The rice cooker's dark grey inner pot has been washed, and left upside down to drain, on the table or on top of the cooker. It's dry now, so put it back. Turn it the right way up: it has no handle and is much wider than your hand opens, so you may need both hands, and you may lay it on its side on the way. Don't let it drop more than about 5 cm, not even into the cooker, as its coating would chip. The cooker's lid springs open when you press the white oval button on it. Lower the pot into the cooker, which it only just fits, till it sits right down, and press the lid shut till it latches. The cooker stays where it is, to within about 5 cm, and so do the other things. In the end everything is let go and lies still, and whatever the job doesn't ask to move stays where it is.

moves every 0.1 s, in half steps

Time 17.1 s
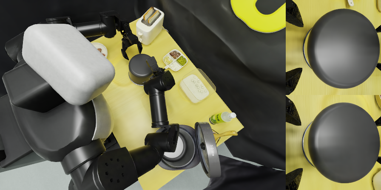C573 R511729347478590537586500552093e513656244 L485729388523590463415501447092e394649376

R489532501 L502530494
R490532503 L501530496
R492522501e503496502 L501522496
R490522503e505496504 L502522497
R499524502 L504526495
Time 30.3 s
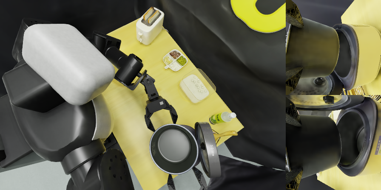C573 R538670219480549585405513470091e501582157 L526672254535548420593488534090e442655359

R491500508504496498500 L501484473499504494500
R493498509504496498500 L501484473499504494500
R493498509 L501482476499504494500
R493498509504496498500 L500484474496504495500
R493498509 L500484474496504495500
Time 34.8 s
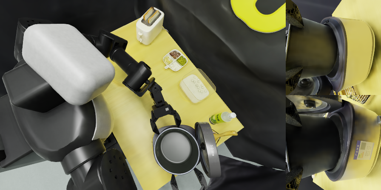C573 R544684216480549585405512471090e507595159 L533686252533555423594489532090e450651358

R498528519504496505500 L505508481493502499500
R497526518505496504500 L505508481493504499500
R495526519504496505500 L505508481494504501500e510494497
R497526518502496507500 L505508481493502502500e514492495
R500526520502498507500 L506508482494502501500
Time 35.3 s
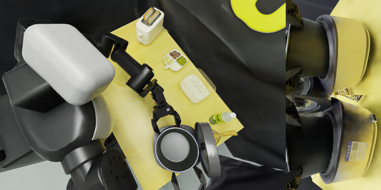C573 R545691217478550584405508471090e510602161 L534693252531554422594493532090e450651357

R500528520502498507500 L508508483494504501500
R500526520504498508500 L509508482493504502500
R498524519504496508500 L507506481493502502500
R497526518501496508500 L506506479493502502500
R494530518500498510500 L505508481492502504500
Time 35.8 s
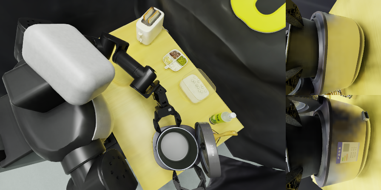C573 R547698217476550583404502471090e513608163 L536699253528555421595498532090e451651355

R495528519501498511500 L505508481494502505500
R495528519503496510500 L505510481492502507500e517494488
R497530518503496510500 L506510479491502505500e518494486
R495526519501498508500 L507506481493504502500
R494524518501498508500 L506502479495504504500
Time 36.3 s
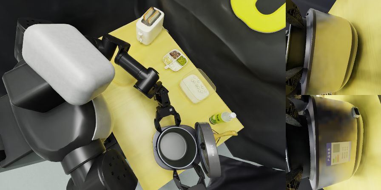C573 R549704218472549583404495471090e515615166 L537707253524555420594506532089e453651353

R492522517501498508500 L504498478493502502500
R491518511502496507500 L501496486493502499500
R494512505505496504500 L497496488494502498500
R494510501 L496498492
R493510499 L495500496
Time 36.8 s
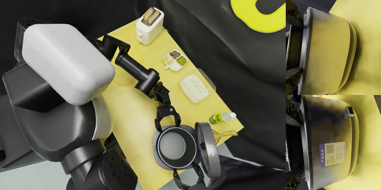C573 R549708217470548583405493470088e516620169 L538708253523553418595508532088e454651352

R494506501 L494500498
R496504502 L496500499
R497502500 L496502499e504492508
L494502501e504492508
R497500500 L495500504
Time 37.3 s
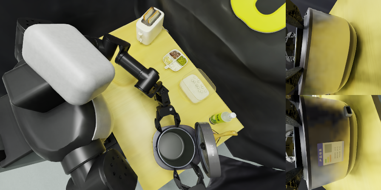C573 R549708216470548583405493469086e516622169 L537708254523552418595508531087e454650353

R498498499 L495500506
R500498497 L495498506
R501498496 L495498506
R504498495498500499514 L497496508
R502498494 L495494509
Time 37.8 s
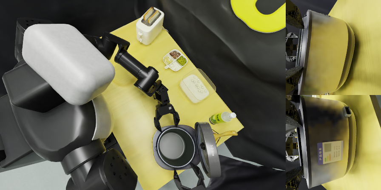C573 R549708215469548582405493469087e516622169 L536708255523552418595508531086e453650354

R504488488491500498496 L495486514
R505482484487500497500 L495480516500500500514
R510462477482500494495 L496460522
R509450479476498492500 L496446525498500499496
R514428478476498489500 L498428526
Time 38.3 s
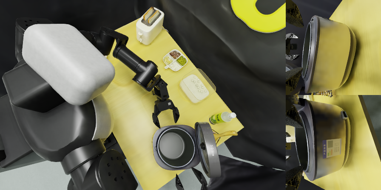C573 R550701208471563572405491470084e513605163 L534701261522553418595509531089e451647360

R515416484477498487500 L495418526500500497495e500460546
R509446495488498493500 L499442514e504468531
R505476506 L502480507
R497498508 L497502500
R498500506
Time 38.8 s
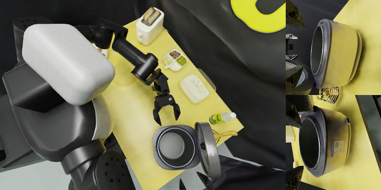C573 R552692206473570566405493470085e507593159 L534692264523552418595508531085e451643366

R499500504
R499500504
R499500504
hold
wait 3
R533474483498506496460 L499474514500500500508
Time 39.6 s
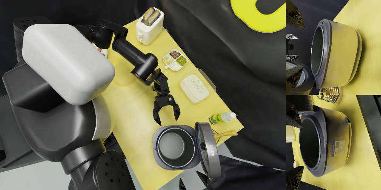C573 R552692206473570567405492470085e507594159 L534692263523552418595508531085e451643366

R567446466496514495460 L498448532500500500508
R589430463495518491460 L503430542501500498507
R588434474495518491460 L503430542
R583436488495516491460 L501430541
R577438491496514492463 L501430541
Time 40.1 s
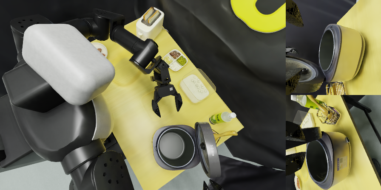C573 R571677201486574566401496484016e506590159 L533676273522553418595509531092e449635373

R577438499496514492477 L501430541
R580438504493516492493 L501430541
R553456516495508494500 L502456527
R526474528 L504482511
R511490529496500499500
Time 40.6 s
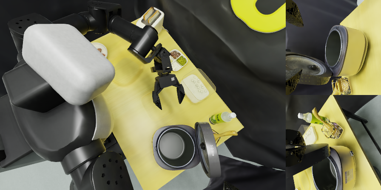C573 R584667204494577564400499492000e507589159 L533666279523553418595508531092e448630378

R512490527
R512486527497500498500
R513490525
R512488527497500498500
R508492519
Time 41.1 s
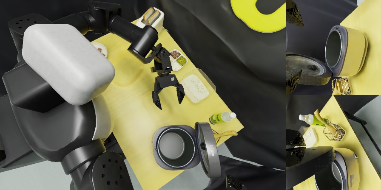C573 R587665210495578562400499493000e508588160 L533666279523553418595508531092e448630378

R500492520
R493498522
R490496525
R489494524
R490494525
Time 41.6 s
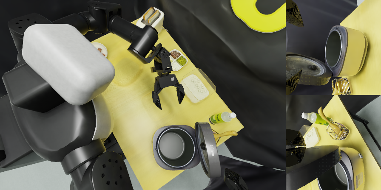C573 R585664216495579562400499493000e507587159 L533666279523553418595508531092e448630378

R489494524
R490494525
R491494521
R483496512
R474496500498498499500
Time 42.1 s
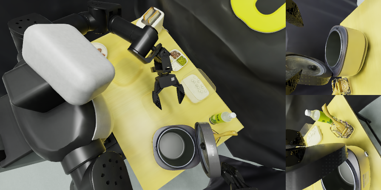C573 R581663222495578562400500493000e505585159 L533666279523553418595508531092e448630378

R469500494
R470500497
R464502497
R464504497
R465506496
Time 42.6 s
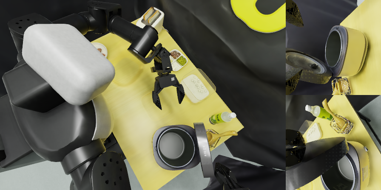C573 R575663222496579561400501492000e500580157 L533666279523553418595508531092e448630378

R465508496499498502500
R464506497
R464506497
R465508496500498503500
R465510496
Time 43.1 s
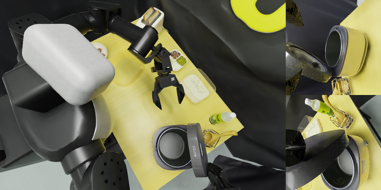C573 R567664222495579561400500491000e496576157 L533666279523553418595508531092e448630378

R466512494
R465510493499498502500
R465510493
R466514494
R466518494
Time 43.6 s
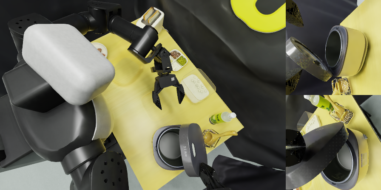C573 R560666221494579561400501490000e492573156 L533666279523553418595508531092e448630378

R466518494499498502500
R465518493
R466516492e492482504
R466518492499498502500e494484505
R466522492
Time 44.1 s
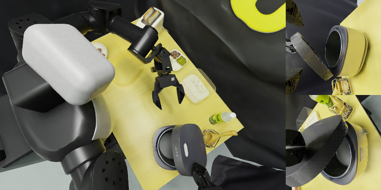C573 R554669221494579562401501489000e490570157 L533666279523553418595508531092e448630378

R468524493
R468522493499498502500
R468522493
R471522492
R471524492
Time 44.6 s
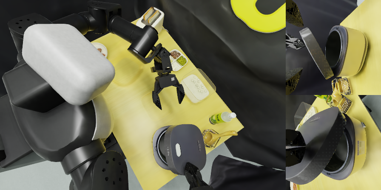C573 R548673220493578562401501488000e488569156 L533666279523553418595508531092e448630378

R472524494498498503500
R471526492
R473524492
R472526494
R474526495499498502500
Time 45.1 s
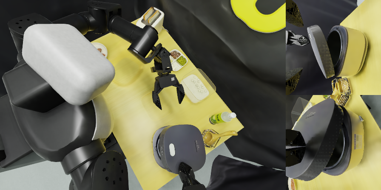C573 R542678220492579561401500487000e488570156 L533666279523553418595508531092e448630378

R476524494
R478522496
R481522495
R481520495
R485516496
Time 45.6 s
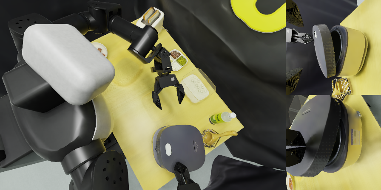C573 R539683219492579561401500486000e488570156 L533666279523553418595508531092e448630378

R485514496500498500500
R487514497
R487516497
R490514497
R490512497
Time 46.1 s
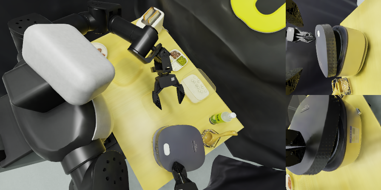C573 R537685219492579561401501486000e489571156 L533666279523553418595508531092e448630378

R490512497
R490512497
R491510495
R491510495
R491510495499498502500
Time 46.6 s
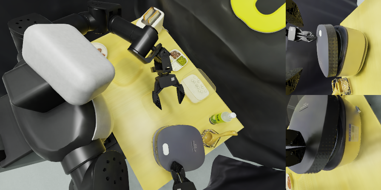C573 R535687219491579561401501485000e489572156 L533666279523553418595508531092e448630378

R491510495
R491510495
R492512494
R492512494
R494510495
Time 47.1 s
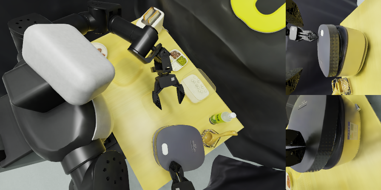C573 R534689219491579561401500485000e490573156 L533666279523553418595508531092e448630378

R494510495
R494508495
R494506495
R496504495
R496504495
R496504495
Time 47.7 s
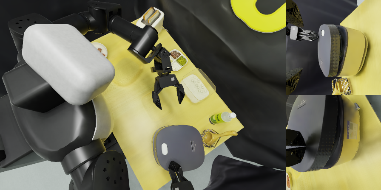C573 R534689219491579561401500485000e490573156 L533666279523553418595508531092e448630378

R496504495
R498502496
hold
hold
R494506498
R488512499
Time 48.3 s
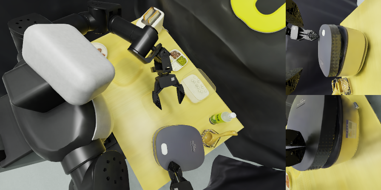C573 R533690218491579561401500485000e490573156 L533666279523553418595508531092e448630378

R488512499
R492510501
R493512502
R493514502
R493514502
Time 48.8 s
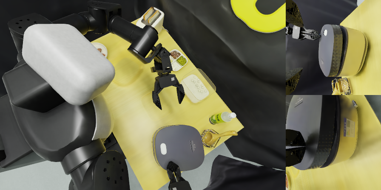C573 R532693218491579561401500485000e491574156 L533666279523553418595508531092e448630378

R496514502
R496514502
R496512502
R497512500
R499510502
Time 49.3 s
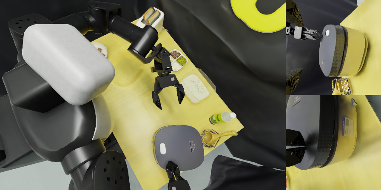C573 R532695218491579561401500485000e492575155 L533666279523553418595508531092e448630378

R499510502
R499510502
R500510500
R500508500
R500506500
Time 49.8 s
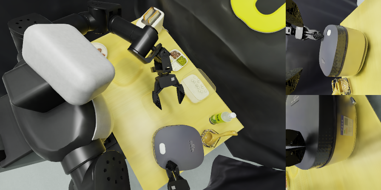C573 R531696219490579561401500484000e493576155 L533666279523553418595508531092e448630378

R500508500
R500510500
R500510500
R500500500
hold
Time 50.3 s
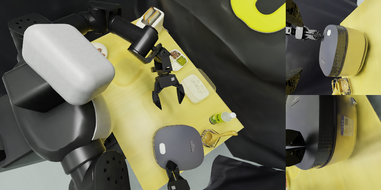C573 R532696219490579561401500484000e493576155 L533666279523553418595508531092e448630378

R500500500
R500498500
R500498500
R501468493
R500438487
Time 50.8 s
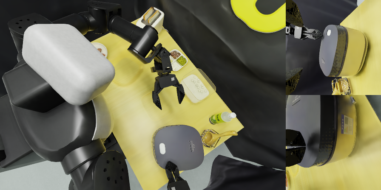C573 R531693217490579560401499484000e490574156 L533666279523553418595508531092e448630378

R508412473501500498540
R508400466502498497540
R514402453501500496540
R513408447500502497540
R511446466500502497540e479468514
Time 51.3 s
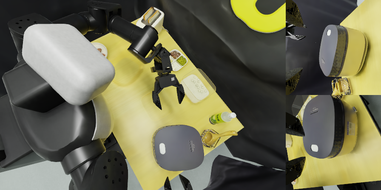C573 R531672208489579561401498484048e479562158 L533666279523553418595508531092e448630378

R510480487500500497540e498484509
R502498501500500500531
R503498502501500498518
R502496504503500500508
R500496503
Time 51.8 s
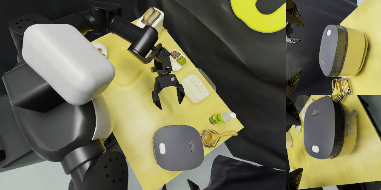C573 R532670206490579561401500484093e479560159 L533666279523553418595508531092e448630378

hold
hold
hold
hold
hold
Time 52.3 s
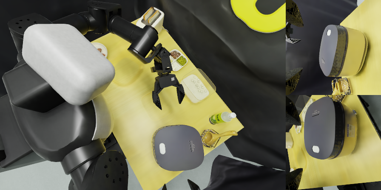C573 R532670206490578561401500484093e479560159 L533666279523553418595508531092e448630378

hold
hold
hold
hold
hold
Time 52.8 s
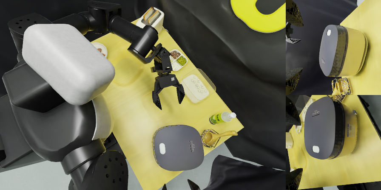C573 R532670206490578561401500484093e479560159 L533666279523553418595508531092e448630378

hold
hold
hold
hold
hold
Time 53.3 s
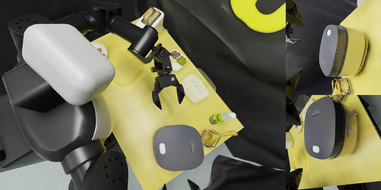C573 R532670206490578561401500484093e479560159 L533666279523553418595508531092e448630378

done
